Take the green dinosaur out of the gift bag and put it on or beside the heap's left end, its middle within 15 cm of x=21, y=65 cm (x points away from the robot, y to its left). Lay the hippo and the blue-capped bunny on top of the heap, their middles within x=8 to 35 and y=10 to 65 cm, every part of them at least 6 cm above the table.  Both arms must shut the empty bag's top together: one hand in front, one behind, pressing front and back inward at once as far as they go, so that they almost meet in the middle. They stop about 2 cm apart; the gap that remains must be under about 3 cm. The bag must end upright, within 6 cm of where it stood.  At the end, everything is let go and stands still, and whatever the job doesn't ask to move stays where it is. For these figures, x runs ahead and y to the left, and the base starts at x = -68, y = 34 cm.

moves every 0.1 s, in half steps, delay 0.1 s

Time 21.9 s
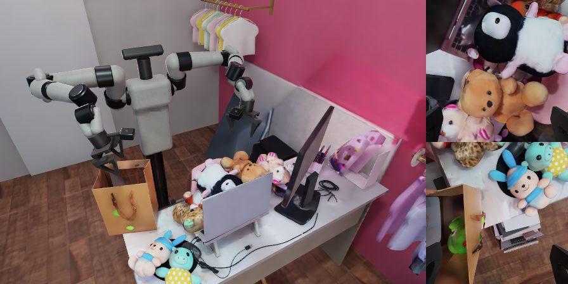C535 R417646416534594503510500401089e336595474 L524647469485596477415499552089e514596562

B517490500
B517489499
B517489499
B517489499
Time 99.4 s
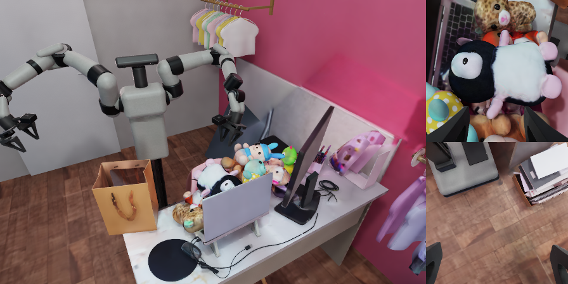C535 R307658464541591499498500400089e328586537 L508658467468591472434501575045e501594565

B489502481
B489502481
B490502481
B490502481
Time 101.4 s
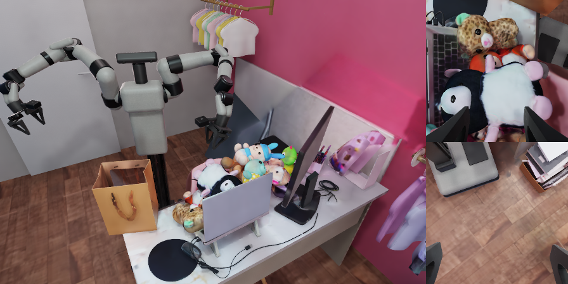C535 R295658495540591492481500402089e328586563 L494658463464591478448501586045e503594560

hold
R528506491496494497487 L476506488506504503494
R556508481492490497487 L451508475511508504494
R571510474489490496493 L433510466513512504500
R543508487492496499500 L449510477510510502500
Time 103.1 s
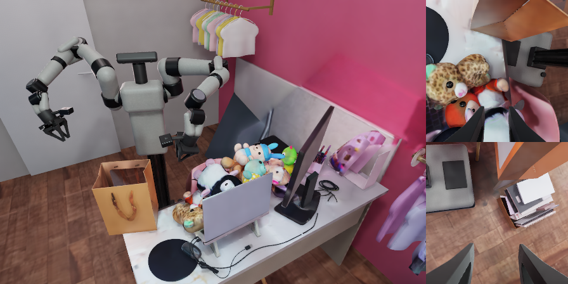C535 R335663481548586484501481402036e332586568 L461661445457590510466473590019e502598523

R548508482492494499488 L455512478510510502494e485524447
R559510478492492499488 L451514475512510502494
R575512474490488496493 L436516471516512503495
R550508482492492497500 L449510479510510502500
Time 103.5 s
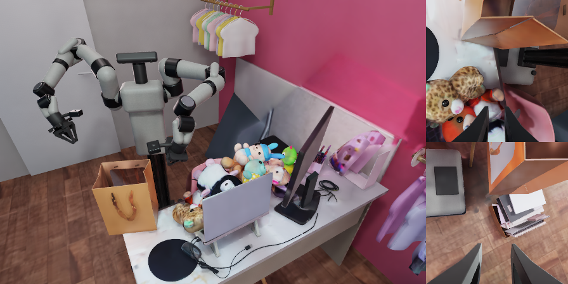C535 R347664477550585481505476403024e331587568 L451663440457588520472465589013e497601511

R547508484492494499487 L451510479510508502495
R558510480490492498487 L449510475514510502495
R577510477490488496492e470524483 L436514469513512504500
R549510484494492497500e473528491 L446512483510512504500
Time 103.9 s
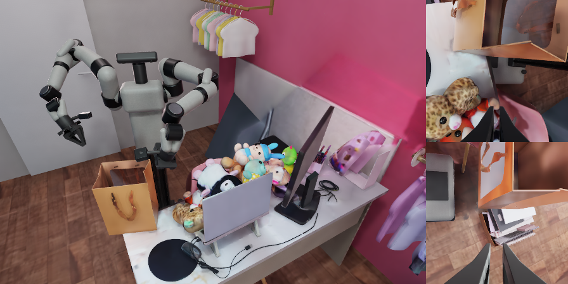C535 R358666474552583480510470405010e328588565 L442664435457585530476458587004e490604501

R551506484492492499490 L450514483508510503495e449502465
R562510484490492498490 L449516479510508502495e440502461
R579516487490490496500 L435516477510510502500
R550512492494494499500 L447510489506512503500
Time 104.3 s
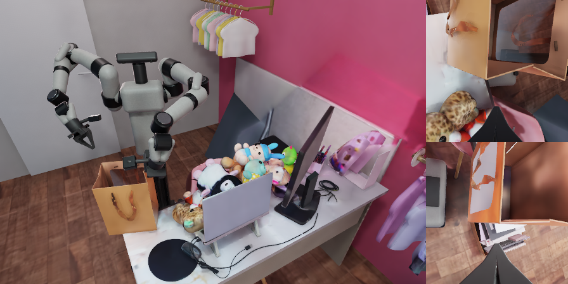C535 R369667470555581478514465408000e323592562 L434667430457582537480451585000e480606493

R547518500e480526484 L449518491502508502500
R552522503e477530482 L455528488502500500504e459508481
R563514499 L449530487e453508480
R539504497 L460518495
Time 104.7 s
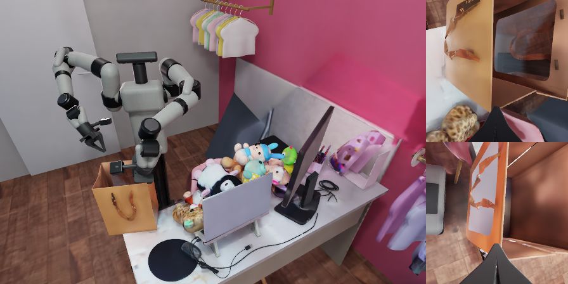C535 R379671471555580478515465408000e319595557 L424670428457581540483449584000e472608488

R530510503 L468512495
R528510501 L475514494
R532510503 L475516494
R524508502 L474516496
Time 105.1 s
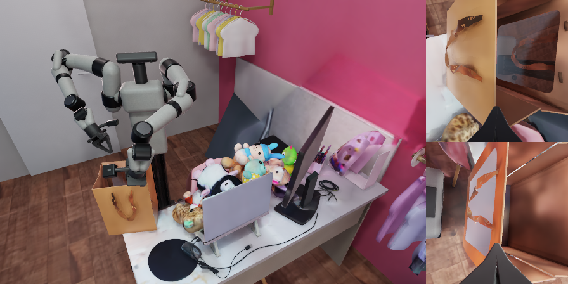C535 R385673471555580478515464408000e317597554 L419672427458581540484450585000e468608486

R518506501 L480514497e477500494
R516506501 L485514495e478498496
R516506501 L484510497
R516506501 L482506497
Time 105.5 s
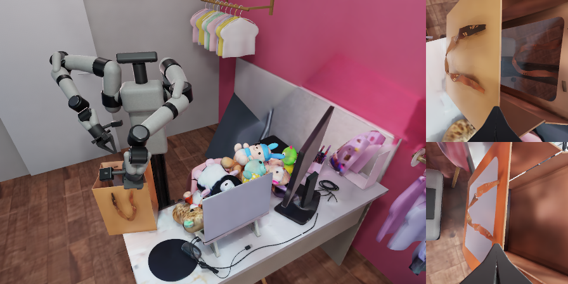C535 R389674472555580478516464408000e316599551 L416675427458581541483449584000e464609485

R516506501 L485508495
R512504500 L489508496
R506502499 L490506496
R502500500 L494506499
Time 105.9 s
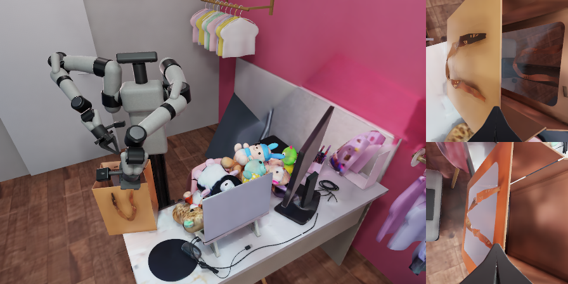C535 R392675472555580478516463408000e315599549 L413675426458581541484449585000e462609485

Re499510506 L496506499
L498506500
R497498491 L498504498
L498504498
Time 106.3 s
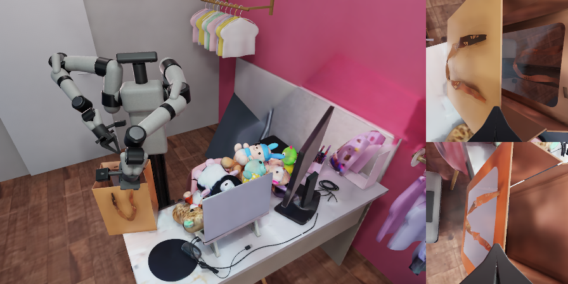C535 R392674472556580477516462409000e315600549 L413675426458581541484449585000e462609484

R499508504 L498504500
R501506504 L498504500
hold
hold
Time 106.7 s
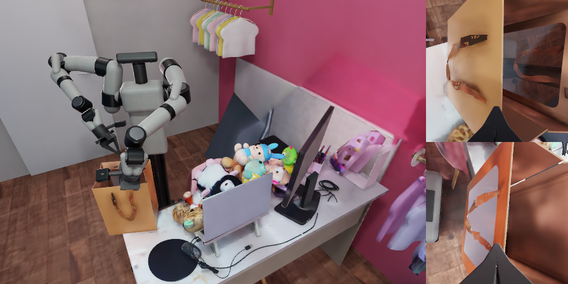C535 R392675472556580478516463408000e315600549 L413676426458581540484449585000e462609484

hold
hold
hold
R512528502 L488528500
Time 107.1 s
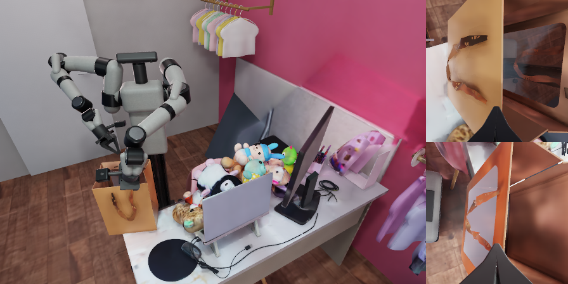C535 R392675472556580478516463409000e315600548 L413676426458581540484449585000e462610484

R524554504 L476556500
R532570505 L466572506
R532572503 L466572508
R529556487 L476552522
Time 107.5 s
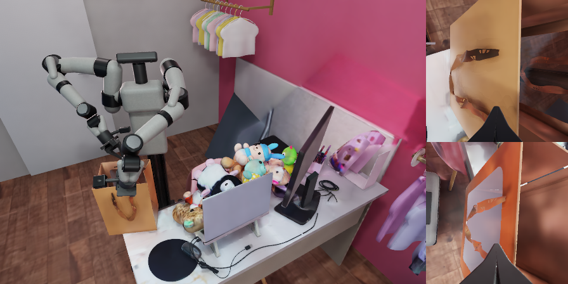C535 R397684472555580476515462409000e314599536 L408685426457581540485450585000e460614482

R525538474 L481538539
R518516454 L489518551
R514510456 L502510549
R507506473e514496468 L511508530
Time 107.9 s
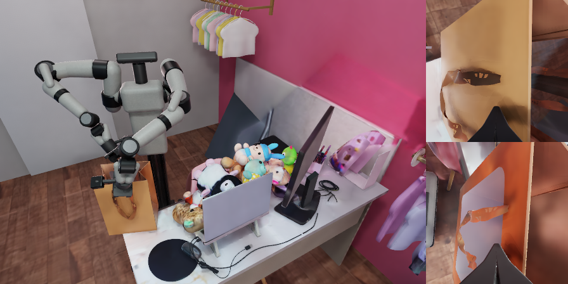C535 R400690465555580477516463408000e315600520 L402691433458581540486451586000e463617482

R508506477e515494472 L510506526
R511498471 L505504527
R514492466494498497500 L503504533
R509498481 L505504521
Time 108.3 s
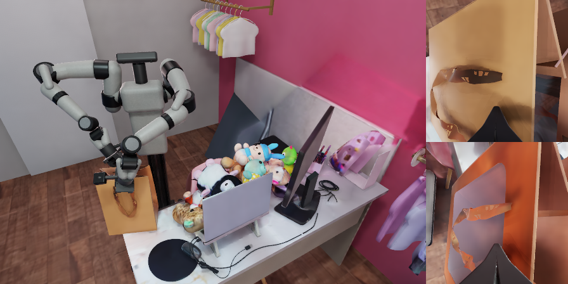C535 R401691460554581478516464408000e318600514 L402691439458581540486450586000e467617484

R507500485 L509506518
R509502485 L509506518
R508502487 L507506517
R508502487 L508506515
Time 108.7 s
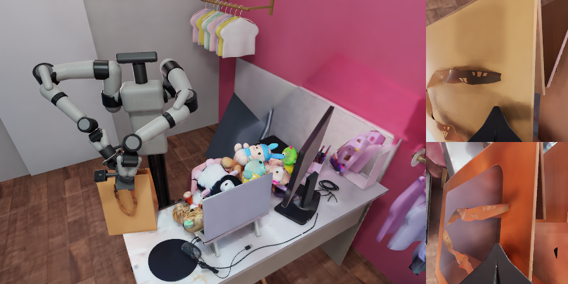C535 R402691457555580477516463409000e318600511 L401691442458581540486451586000e469617485

R506502487 L505506517
R506502487e511498486 L507506519
R505502495e508496491 L508506514
R505498495 L506506511
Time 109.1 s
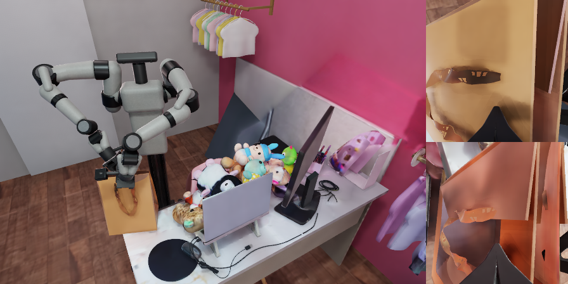C535 R402692455555580478516464408000e319600509 L401692443458582539485452586000e471617485

R503498494 L504506511
R503498494 L504506511
R503498496 L504506511
R501498496 L504506511
R501498496 L504506511
R501500496 L503506509
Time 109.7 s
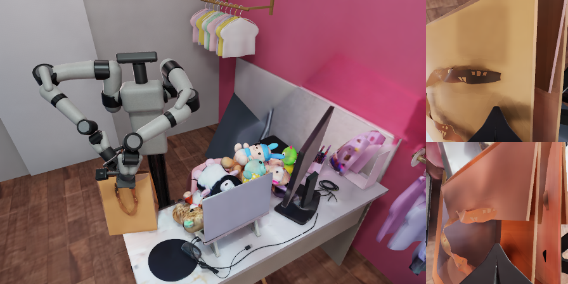C535 R403692455555580478516464408000e320600509 L402692444457582539484451586000e471617485

R501500496 L501506508
R499500494 L501506506
R499500496 L501506506
R499500496 L503506507
R499500496 L503506507
L501506506
L501506508
L501506506
L501506508
R499500504 L502506498
R498500512 L504506489
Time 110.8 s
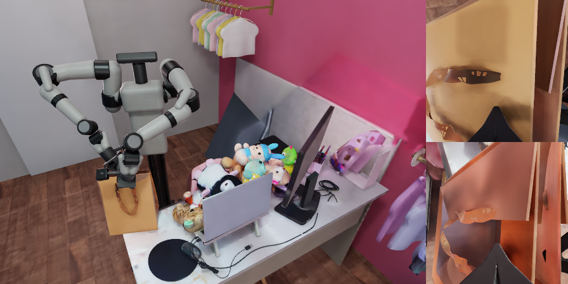C535 R403692455556580478516464408000e320600509 L402692444457582539484451586000e471617485

R494496534 L510494465
R491494553 L516484440
R482490558506496501500 L535464451
R470486546506498501500 L542446481494502501500
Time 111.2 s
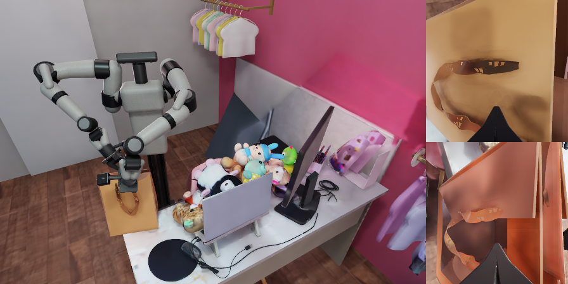C535 R401690459556579475515461409000e318599515 L406691439458580542484448584000e469616485

R469482539 L547442496494502501500
R466482535506496499500 L558444496
R457478525504496501500 L559446502
R450478518 L558446506
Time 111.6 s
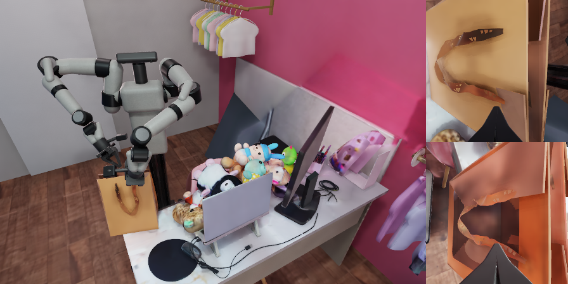C535 R393685463556579475515461409000e316598529 L415681439458581542484449584000e474609489

R450478518 L558446506
R450480518506498499500 L558446504
R453484516506498501500 L554448503
R471494515 L536464500
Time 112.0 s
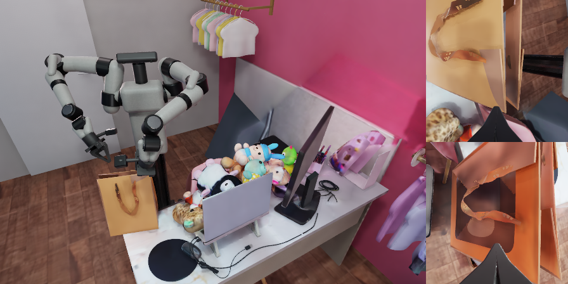C535 R383679463556579475515461409000e315599543 L425672442458581542484449584000e480603495

R481494517 L529470499
R483496519506496499500 L526472502
R479496515 L527472498
R484498513 L525474496
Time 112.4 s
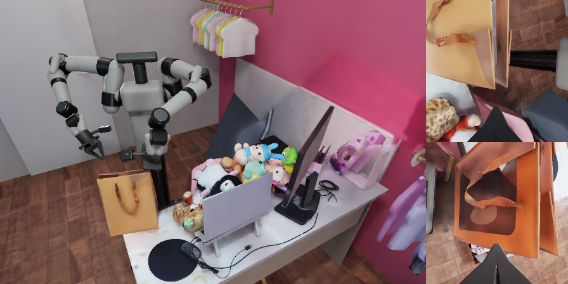C535 R377677464556579475515461409000e315601550 L431667444458581542484448584000e483599499

R491498515 L519480497
R493500515 L517482497
R494500513 L515484496
R493502515 L515484496
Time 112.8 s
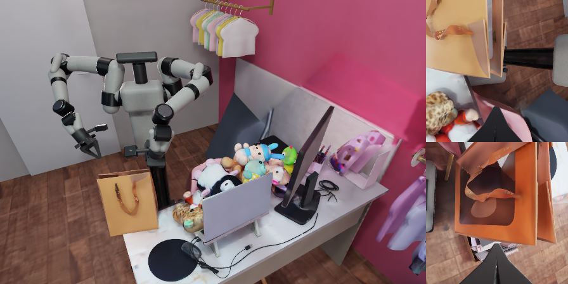C535 R374675464556579475514461409000e315601553 L434664445457580541484448584000e484597502

R493502515 L515484496e494482513
R495502515 L515486494e492480513
R500504514 L510486490
R506506513 L502488490
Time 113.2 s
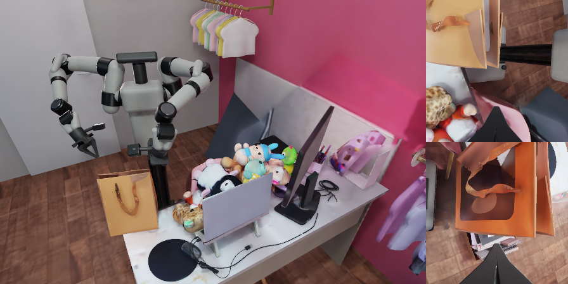C535 R372674464556579475514461409000e316602555 L437663446458581542484448584000e484595503

R506508513504496501500 L499490492
R506508513504496501500 L499492492
R506508511 L499492492
R505504507 L499492492
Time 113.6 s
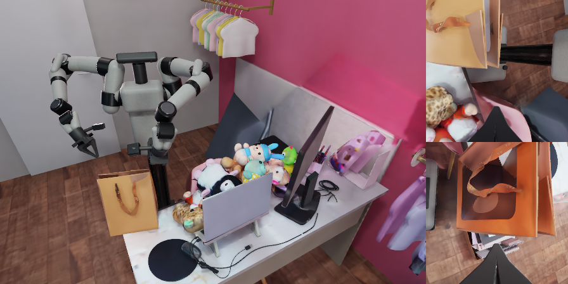C535 R372674465556580476515462409000e316602555 L436663445458581541484449584000e484595504

R503504507 L501494494
R501504504 L501496496
R502504502 L501498496
hold
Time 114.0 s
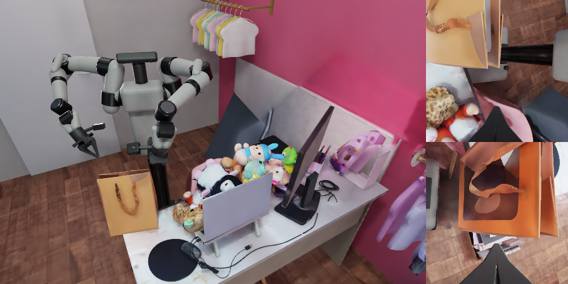C535 R372674465556580477515463409000e316602555 L436662445458581541484449585000e483594504

hold
hold
hold
hold
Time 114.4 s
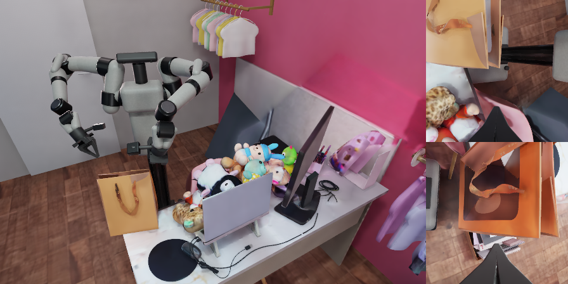C535 R372674465556580477515463409000e316602556 L436662445458581540485450585000e483594504

hold
hold
hold
hold
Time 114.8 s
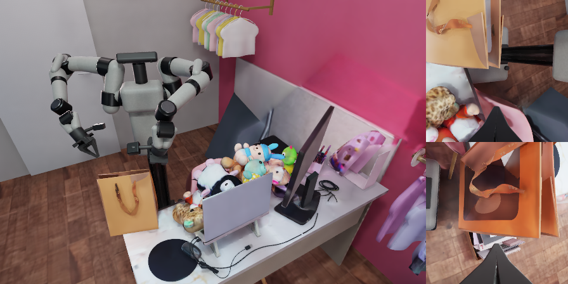C535 R372674465556580477515463409000e316602556 L436662445458581540485450585000e483594504

hold
hold
hold
hold
